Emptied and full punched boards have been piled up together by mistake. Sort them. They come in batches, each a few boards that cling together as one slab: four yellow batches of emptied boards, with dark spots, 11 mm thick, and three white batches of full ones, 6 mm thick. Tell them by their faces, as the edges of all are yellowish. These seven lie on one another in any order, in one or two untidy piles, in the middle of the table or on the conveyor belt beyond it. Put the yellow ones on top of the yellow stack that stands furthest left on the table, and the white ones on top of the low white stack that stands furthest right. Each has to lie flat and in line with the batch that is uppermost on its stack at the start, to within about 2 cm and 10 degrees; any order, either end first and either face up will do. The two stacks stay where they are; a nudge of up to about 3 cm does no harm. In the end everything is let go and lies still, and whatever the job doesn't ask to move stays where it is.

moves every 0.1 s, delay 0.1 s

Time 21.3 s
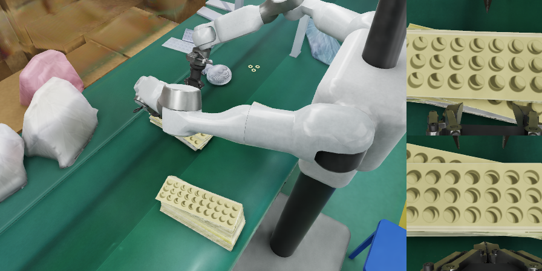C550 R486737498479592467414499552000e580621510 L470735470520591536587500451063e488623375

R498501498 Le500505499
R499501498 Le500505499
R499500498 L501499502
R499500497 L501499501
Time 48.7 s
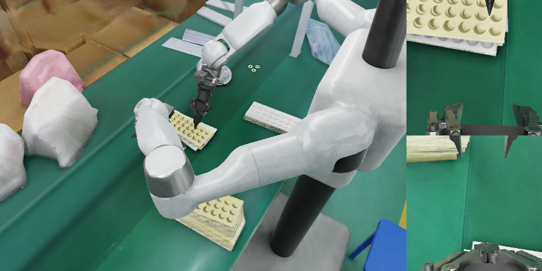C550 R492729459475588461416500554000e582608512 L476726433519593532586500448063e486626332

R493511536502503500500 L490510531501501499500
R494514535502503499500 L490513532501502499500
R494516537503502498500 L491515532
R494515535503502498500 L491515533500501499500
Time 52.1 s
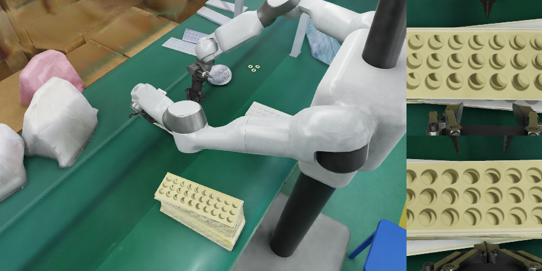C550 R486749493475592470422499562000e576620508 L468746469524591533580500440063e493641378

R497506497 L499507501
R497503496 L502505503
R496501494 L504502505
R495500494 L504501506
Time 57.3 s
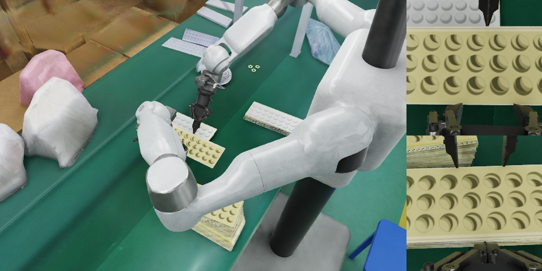C550 R493727442471586457416499554000e581610511 L479724419518593532587500451063e489626318

R506492451495495502500 L518496472501500500500
R506493451495495502500 L518497472501500500500
R506493451495496502500 L518497471500499499500
R506492450495496502500 L518497471
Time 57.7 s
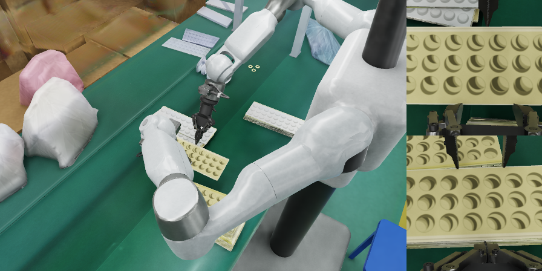C550 R495727428472584453414499551000e578612509 L483724405516593532589500454063e495624304

R507492451495496502500 L518498471501500499500
R507492451495496502500 L518497471501500499500
R507493451495496502500 L518498471501500499500
R507493451495496502500 L518498471501500499500
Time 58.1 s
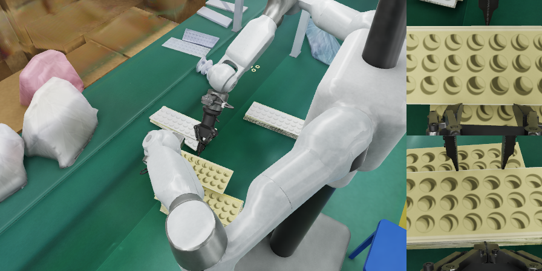C550 R498727412472581449412500548000e574616506 L486724389514594531590501457063e504621291

R508492451495496502500 L518498471500499499500
R507492454495496502500 L518498473
R507494454495496502500 L517499474501500499500
R507495453495496502500 L517501472501499499500
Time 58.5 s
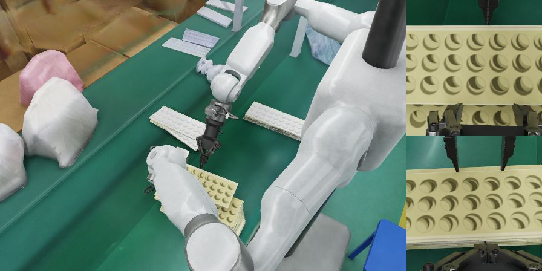C550 R500728400472579446411500545000e570619503 L489724377513594531591501460063e512619283

R506497459496496502500 L516504478
R505500466496497501500 L514507486
R502501476497498501500 L511508496
R501502482497498501500 L509508503
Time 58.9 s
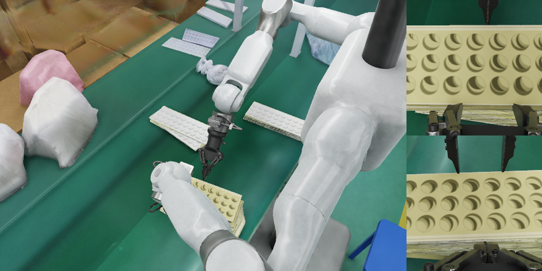C550 R502730391473578444410500543000e567623500 L492727367512595530592500461063e519617277

R499499487497499501500 L508505507
R499498488497499501500 L508503508
R499497491e501508500 L506501507501501499500
R500497494499499501500e502507501 L505501505
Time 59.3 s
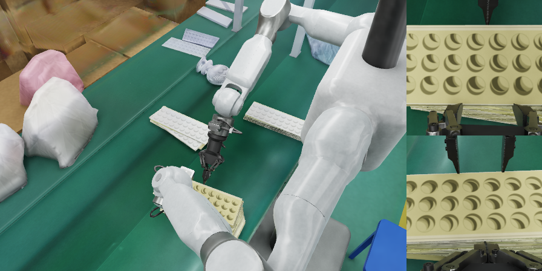C550 R502733390473578443409500542000e566625499 L492729367512595530592500462063e519617277

R501496498 L503501502500501500500
R501497501500500500500 L501501499
R503497504 L500499496
R504495508 L498498492
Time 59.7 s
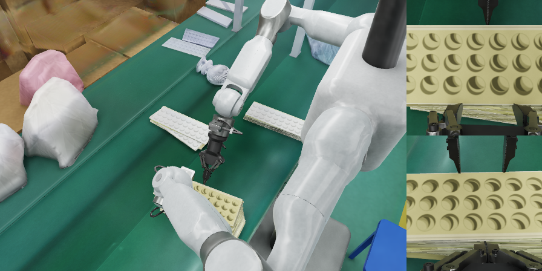C550 R503733390474578443409500542000e568625500 L492729365513595530592500460063e519617277

R502489508 L497491492
R501484507 L496484496
R501481503 L497481500
R500481502 L499482501
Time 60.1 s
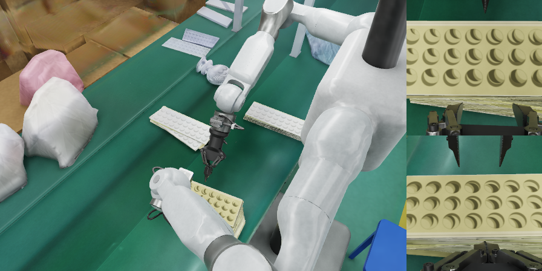C550 R504728392474578443409500542000e569623502 L491725363513595530592500461063e522617275

R500488501 L499490502
R499494501 L499496502
R500499501
R500499501
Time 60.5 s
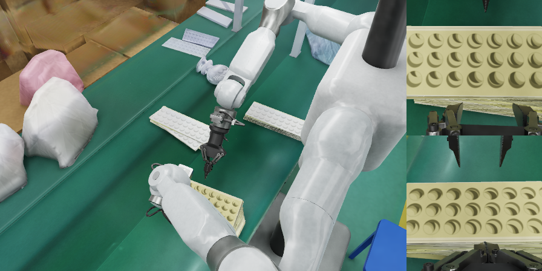C550 R503725393474578443409500542000e570621503 L491722364512595530592500461063e521617275

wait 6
R500499506 L499500506
R499499511 L498500511
R495500524501501499500 L495500524
R493501534503502499500 L492500532501500500500
R491501530503502500500 L494499526
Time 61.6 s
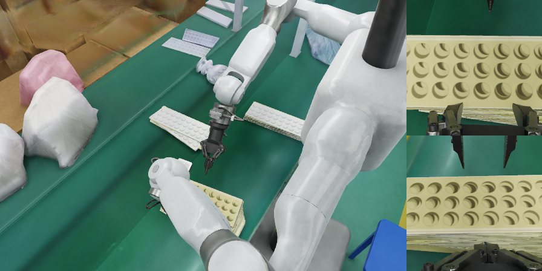C550 R502725401474579445410500543000e572618505 L490722373513594530592500460063e516618280

R493501529 L493500525501501500500
R494501533502501499500e507485506 L492500531
R491501541504503499500e508483507 L491499537
R490500540504502500500 L491500536501501499500
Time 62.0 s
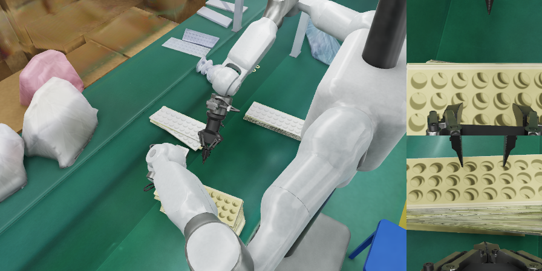C550 R501725412475581447410501544000e575615508 L488722384513594531591500460063e508620287

R491500540503501500500 L491500536
R492501541503502499500 L490500535
R491501541503502499500 L491500536501501500500
R491501540503502499500 L491500537
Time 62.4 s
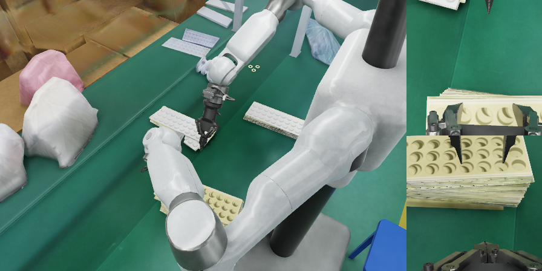C550 R499725426476583450410500545000e579611510 L485722399515594532591500458063e499622298

R491501540503502499500 L491501535
R491501539503502500500 L491502535501501500500
R491502540503502500500 L491503536
R493503540503502499500 L492503536
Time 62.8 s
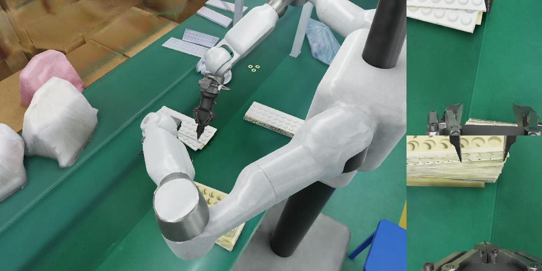C550 R496725440476585453411500546000e581608511 L482722413516593532590500456063e492625311

R492506540503502499500 L492506535501500499500
R492508539503501499500 L492509534
R493510539503501499500 L491511534501501500500
R495508525 L494507522
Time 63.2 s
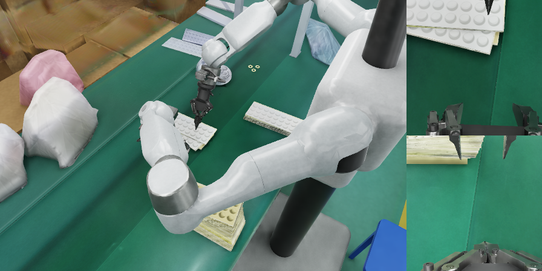C550 R493728456476587457412500548000e582608512 L479725429517593534589500455063e488628325

R496510524502501499500 L494509521
R496513528502501499500 L493512527500500499500e494502531
R493515536503502499500e499512500 L495514536e493503539
R496511524 L491510521
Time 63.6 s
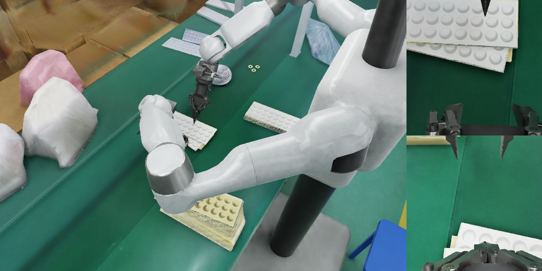C550 R492732467477589460413499549000e582610512 L477729440518592534589500454063e486630336

R495511523501501499500 L492511520501500500500
R495514529502501499500 L493514526
R493517536503501499500 L495517533
R496513524 L494511523500500500500
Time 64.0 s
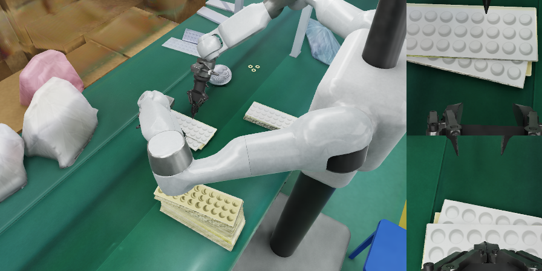C550 R490736478478590462413499550000e581614511 L475733450518592535589500453063e485633348

R496513524502501499500 L493511522500501499500
R496513525 L493513525
R495514527502501499500 L494514526
R496512522503501499500 L494512518500500500500
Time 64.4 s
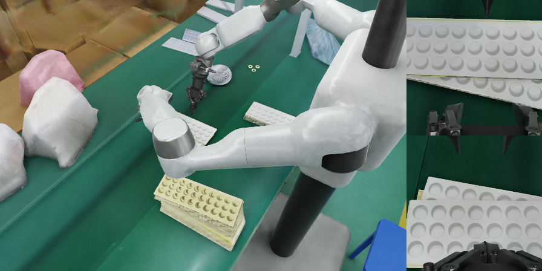C550 R488740488478591464414499551000e579617510 L473737460519592535588500452063e487635358

R498507510 L495507508
R499507508 L497507506
R498508509 L498508508e503500514
R498509511 L499509510
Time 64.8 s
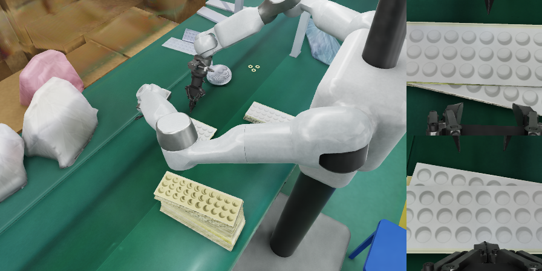C550 R487742492478591465414499551000e578619509 L472739464519592535588500452063e488637364

R499507508501500499500 L496507507
R499506506 L496505506
R499505504 L500505504
R499505504 L501505503501500499500
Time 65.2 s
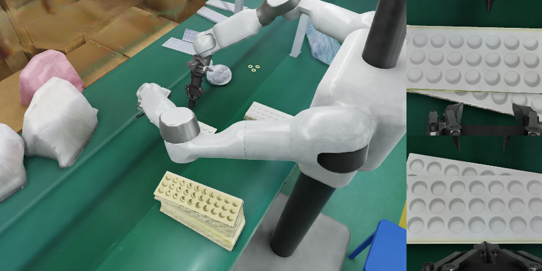C550 R487744495479592466414499552000e576620508 L471741467519592535588500452063e489637368

R500504503 L500504502
R500504502 L500505501
R500505501 L501505503
R500506501 L501505503
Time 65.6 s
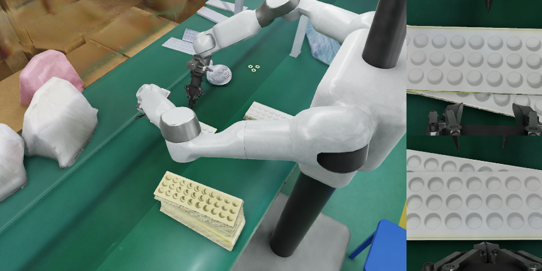C550 R487745496479592466414499552000e576622508 L471742467519591536588500452063e489638369

R500505501 L501504501
R500503500 L501502500
L501502500
hold
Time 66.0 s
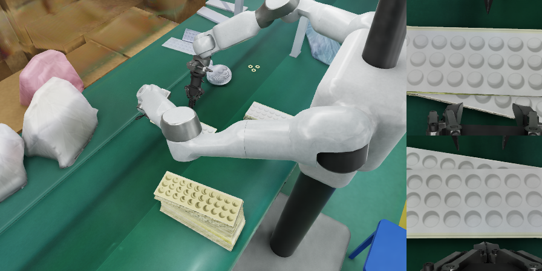C550 R487746496479592466414499552000e576622507 L470743468519591536588500452063e490639370

hold
hold
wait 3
R501503501501501500500 L500502502500502500500
R503505502501503500500 L501505505500503500500
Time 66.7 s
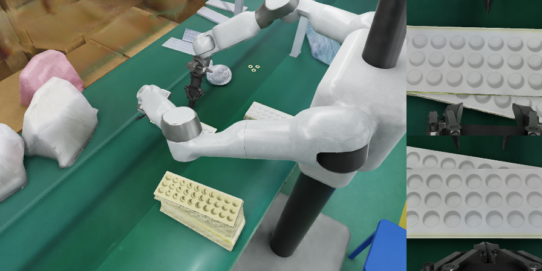C550 R487746496478592467415499552000e575623507 L471743469520591536587500451063e491640372

R502511499 L500512505
R501515498 L501517503
R499514497 L500515500
R498510496 L499511500
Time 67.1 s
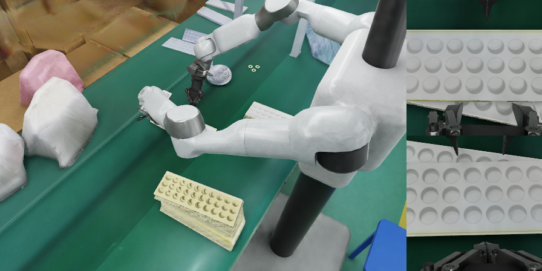C550 R487751496479592467415499553000e575625507 L472748470521591535587499450063e492642375

R497506498 L498507501
R498504497 L500505501
R497502496 L500503502
R497501496 L500502502
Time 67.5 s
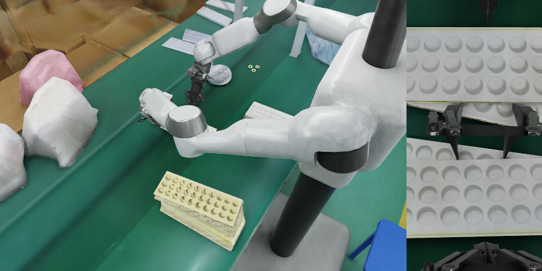C550 R487753495478592468415499553000e574627506 L472750471521591535587500450063e493643376

R496500496 L501502503
R496500496 L502502503
R496498494499500500500 L504501504
R495497490498499501500 L506499505501501500500
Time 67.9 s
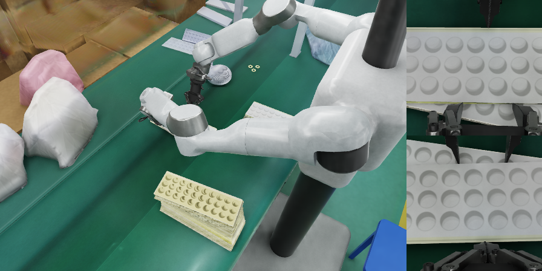C550 R486753495479592468415499553000e574627505 L472750472520591535587500450063e494643377

R494495486497499501500 L509497508502502499500
R492494482496499502500 L511496510502502498500e503506501
R492490483497499502500 L511492510502502498500e501504500
R493488484497499502500 L512489511502501498500
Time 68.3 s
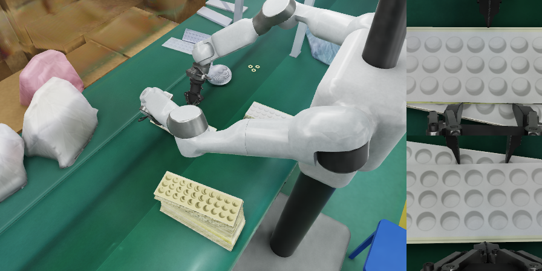C550 R486753494479592467416499554000e574627505 L472750472520591535587500450063e494643377

R493482485497499502500 L511483511502501498500
R494479486497499501500 L511478512503502499500
R493479486497499501500 L511478512503502499500
R493482486497499502500 L511481512503502498500
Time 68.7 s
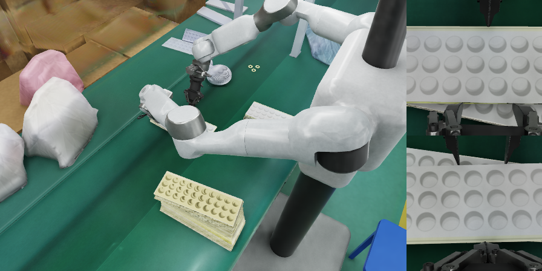C550 R486747494479592467415500553000e575624506 L472745471520592535587500450063e492642375

R494488486497499502500 L512487512502502498500
R494491486498499502500 L512491512502502498500
R494494486 L512493511502502499500
R494494486497499501500 L512494512503502499500
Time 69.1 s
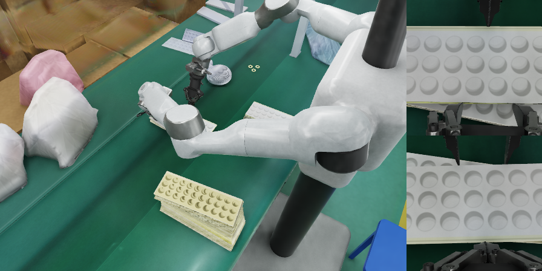C550 R486746494478592467415499553000e575622507 L472743471520592535587500450063e492641374

R494495486497499501500 L512494512503502498500
R493495485497499502500 L511494511502502498500
R493495485497499502500 L511494510
R494495485497499502500 L511495511502502499500
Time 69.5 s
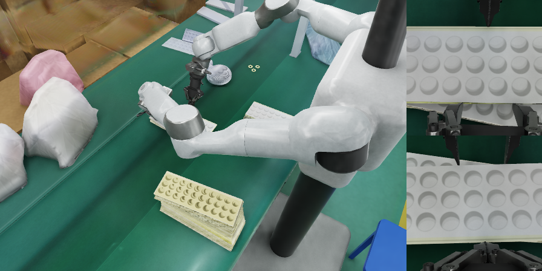C550 R486746494478592467416499554000e575622507 L472743472520591535587500450063e492641374

R494495485498499502500 L511495511502502499500
R494495485498499501500 L512495511502502499500
R494494485497498501500 L512494511502502499500
R494495485497498501500 L512494511502502499500
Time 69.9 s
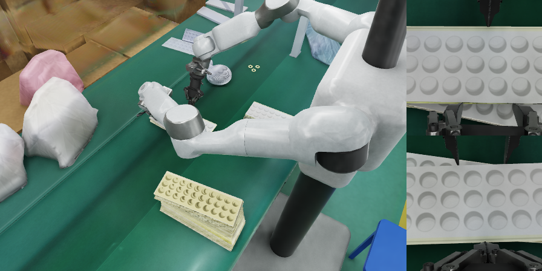C550 R486746494479592467416500554000e575622507 L472743472520592535587500450063e492641374

R493495485497499502500 L511494510502502498500
R493495484498499502500 L511495510502502498500
R493495485498499502500 L511495511502502499500
R494495486497499501500 L512494512503502499500
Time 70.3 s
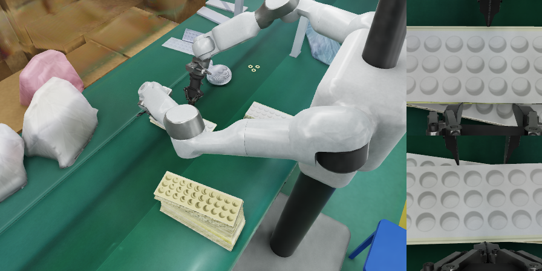C550 R486746494478592467416499554000e575622507 L472743471520592535587500450063e492641374

R495495486497498501500 L512494511503502499500
R494495485497498501500 L512494511502502498500
R493495485498499502500 L511495510502502498500
R493496485498499502500 L511495511502502498500
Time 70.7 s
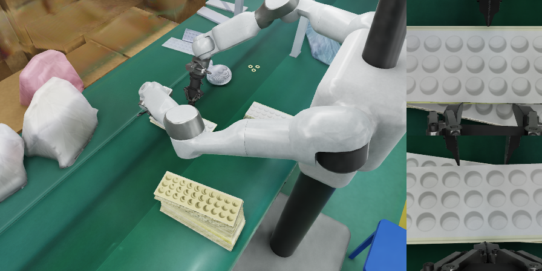C550 R486746494478592467416499554000e575622507 L472743471520592535587500450063e492641374

R494495485497499501500 L512494511503502498500
R495495486497499501500 L512494511502502499500
R494495486497499502500 L511495511502502499500
R493495485497498502500 L511495511502502499500
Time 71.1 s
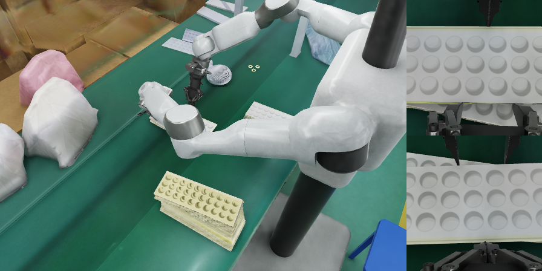C550 R486746494478592467416499554000e575622507 L472743472520592535587500450063e492641374

R498493485497498502500 L515493511503502498500
R502491486498498501500 L519490511503502498500
R512489487498496501500 L529488512503502498500
R520489489498495502500 L537486514504502497500
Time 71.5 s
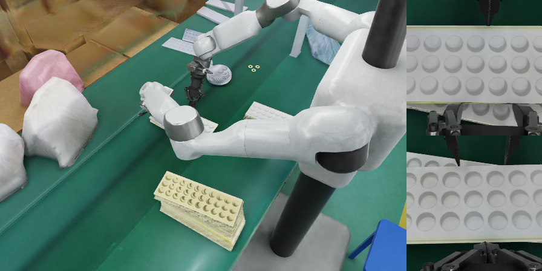C550 R490744494479592467414499551000e579619510 L476742471520591535587500451063e491641371

R528491490497494502500 L546488514505502497500
R533493489497494501500 L550490513506502497500
R529495488497494501500 L546492512505503497500
R528495488497494501500 L545492512505503496500
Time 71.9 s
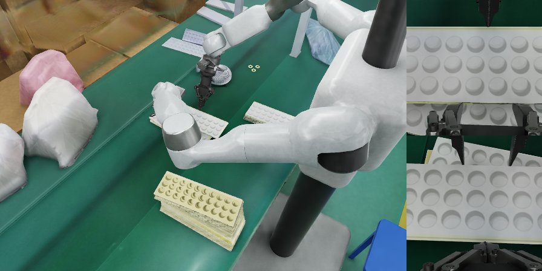C550 R503744495482592465411499545000e588615515 L489741472522590539587500451063e490643365

R530494490498494502500 L547491513505502497500
R533494489497494502500 L550492512505502497500
R521494488497496501500 L537491512505502497500
R520494488497496501500 L536491511505502497500
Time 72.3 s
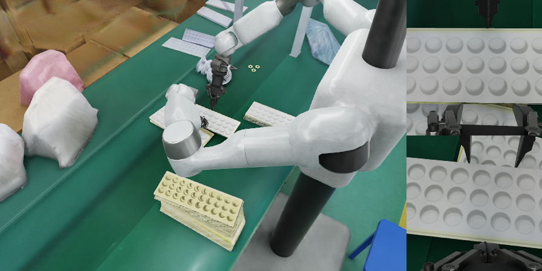C550 R514744496483592465409499541000e595612519 L501741473524588541587500450063e490645362

R525493488498494502500 L541491511505501497500
R534495489497493502500 L550491511505502497500e501503499
R520494488497496501500e521499507 L536491510504502497500e499496503
R519494487497496501500 L535491510504503498500
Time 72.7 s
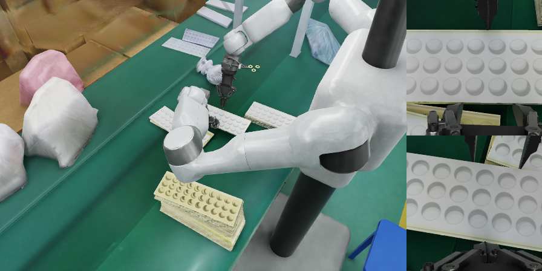C550 R527744497486592464406499534000e605610522 L513741474525586544587499451063e491648360

R523493488497495502500 L539491511505502498500
R534495488496494502500 L549492510505502497500
R520494487497496502500 L536490510505502497500
R519494488497496502500 L535490510505502498500e499496506
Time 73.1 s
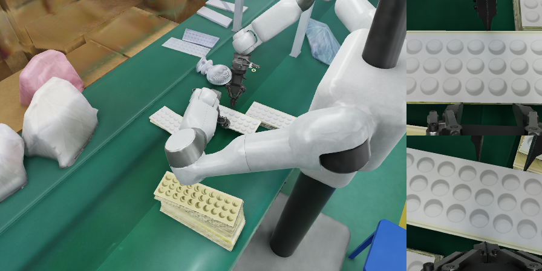C550 R538744498488592463404499529000e613609523 L525742475526585546587499451063e492649360

R524493489497494502500 L539490511505501498500e499495507
R534495489497494502500 L547490510505503498500
R520495488497496502500 L535490510505502498500
R520494487497496501500 L535491509505501497500
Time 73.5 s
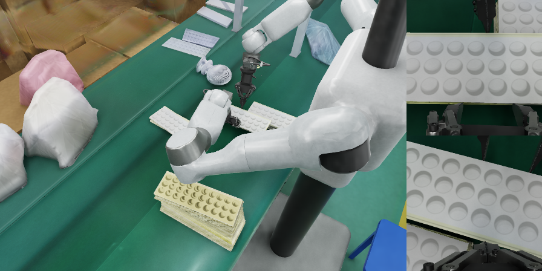C550 R550744499490592463403499523000e622608524 L536741475527583549587500451063e492650362

R525494489497494502500 L539490510505501497500e501498510
R533495488497494502500 L547490510505502497500e501497514
R520495488497497502500 L533489510505503499500
R519494488497497502500 L533490509505502498500
